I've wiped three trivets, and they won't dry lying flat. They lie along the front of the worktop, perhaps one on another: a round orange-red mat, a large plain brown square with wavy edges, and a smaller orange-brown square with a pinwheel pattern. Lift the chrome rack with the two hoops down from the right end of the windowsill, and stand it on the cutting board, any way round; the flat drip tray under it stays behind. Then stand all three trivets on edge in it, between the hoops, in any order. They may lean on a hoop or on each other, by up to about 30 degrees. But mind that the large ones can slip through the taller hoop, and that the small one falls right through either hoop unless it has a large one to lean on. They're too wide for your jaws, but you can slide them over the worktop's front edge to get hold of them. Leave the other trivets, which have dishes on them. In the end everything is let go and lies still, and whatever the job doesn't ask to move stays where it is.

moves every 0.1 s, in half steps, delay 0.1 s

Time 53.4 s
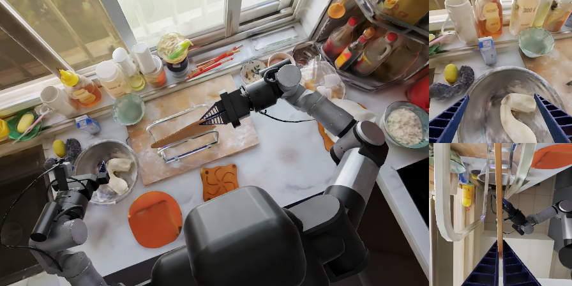C576 R485698319410527466538510408007e593676297 L391725292490560579599497515104e424708185

R539616511501502485494
R541616511501502485494
R541616511499504485494
R541614511498504484494
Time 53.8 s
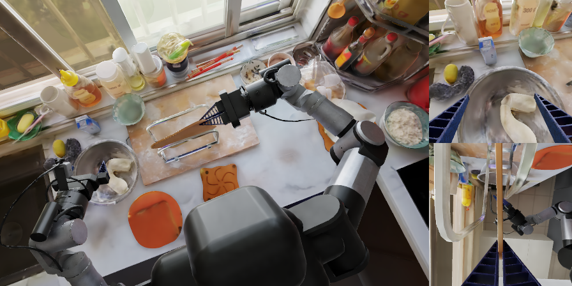C576 R485698318410527466538511408007e593676297 L391725292490560579599497515104e424708185

R500500500500500500494
hold
R500498504
R502498507
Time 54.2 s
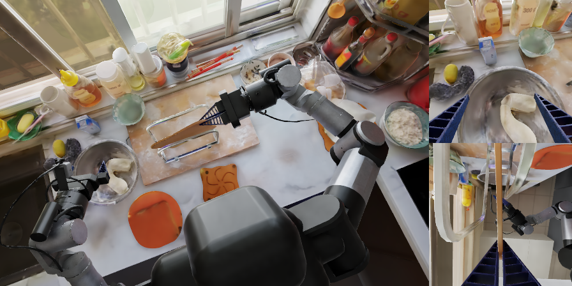C576 R485698318410527466538510408007e593676297 L391725292490560579599497515104e424708185

R500498504
hold
hold
R492500493496502499494
R482498485494502498494
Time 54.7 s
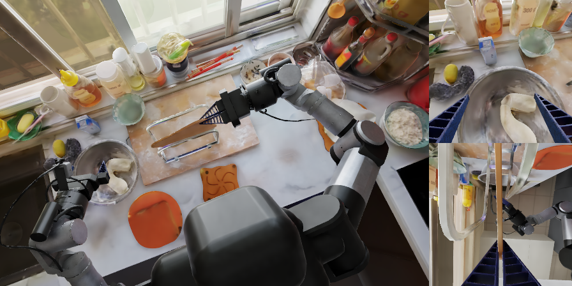C576 R484698319410528466537510408007e593676297 L391725292490560579599497515104e424708185

R484500481494500498494
R485508484
R482514485
R487510489
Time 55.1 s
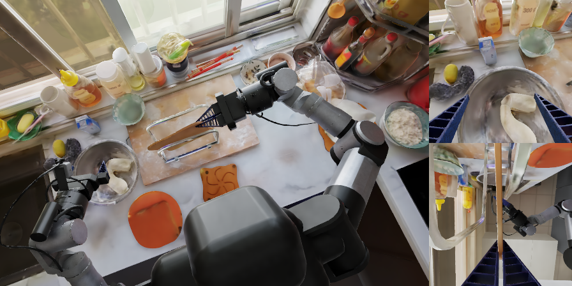C576 R481699316410528466537507407007e593676297 L391725292490560579599497515104e424708185

R496514494
R500522500
R500526500
R500524500
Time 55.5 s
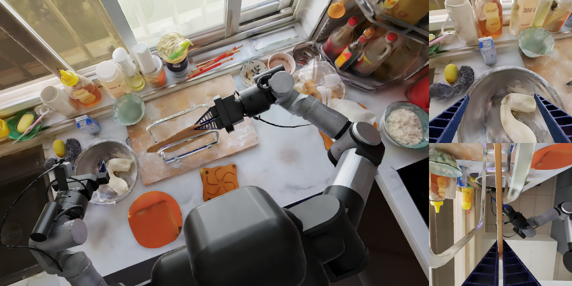C576 R480702316410528466537507407007e592678297 L391725292490560579599497515104e424708185

R504522500
R510524502
R518530505500500494494
R522534509501502492494
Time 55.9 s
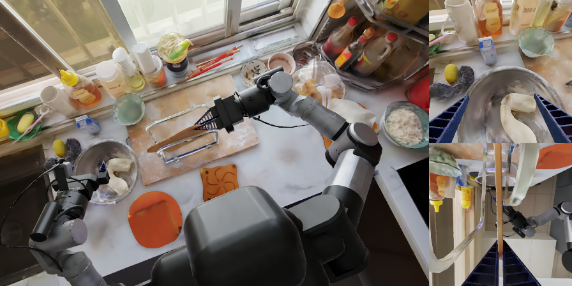C576 R481703316410526465538507408007e591679296 L391725292490560579599497515104e424708185

R522536510501502492494
R522540510501502492494
R524544511501502492494
R525546512502504490494
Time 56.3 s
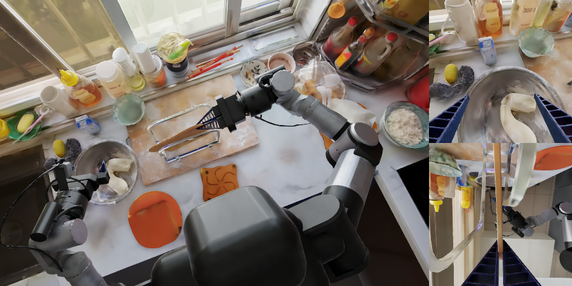C576 R482703317410526465538508408007e591679296 L391725292490560579599497515104e424708185

R522546510500504489494
R522550510500504489494
R524552509501504487494
R526554510501504487494
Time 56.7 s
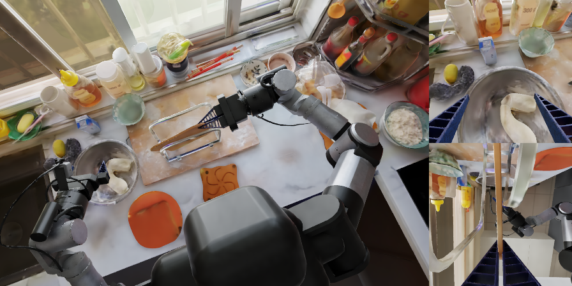C576 R483703317410526465538508408007e592679296 L391725292490560579599497515104e424708185

R526556510501504487494
R526558510501504487494
R526560510501504487494
R526562510501504485494
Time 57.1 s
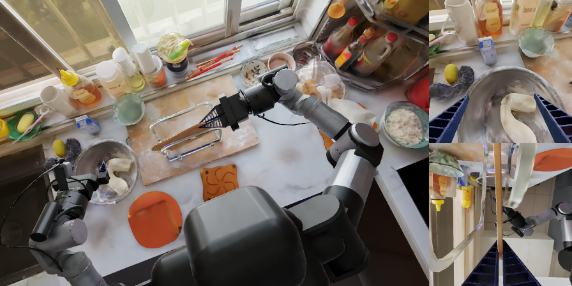C576 R484703318410525465538509408007e592679296 L391725292490560579599497515104e424708185

R526564510501504485494
R528564511501504485494
R528566511499504485494
R530568511499504485494
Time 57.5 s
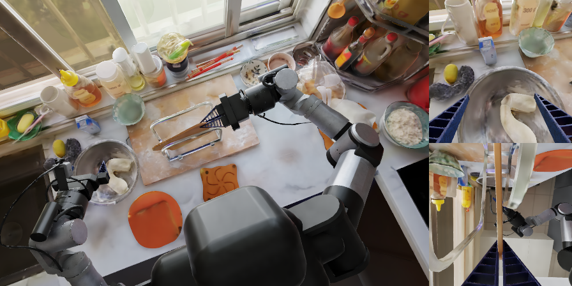C576 R485704318410525465538509408007e592679296 L391725292490560579599497515104e424708185

R528570511501504485494
R530572511501504485494
R530572511500504483494
R532574512500504483494
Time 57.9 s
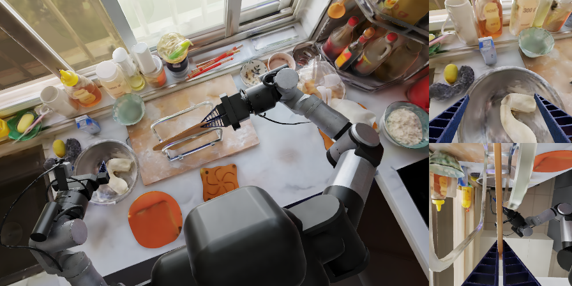C576 R485704318410526465538509408007e592679296 L391725292490560579599497515104e424708185

R532574512502504484494
R500500500500500500494
R500500500500500500494
R503504503
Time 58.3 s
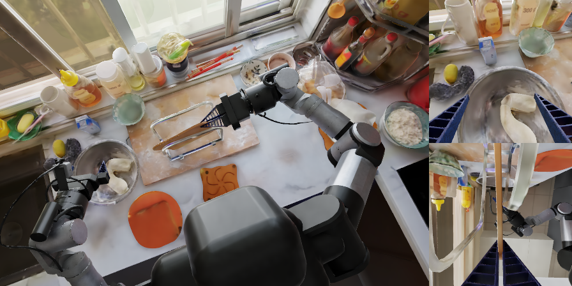C576 R486703318410526465538509408007e592678296 L391725292490560579599497515104e424708185

hold
hold
hold
R502506501495498507494
R506514502489498511494
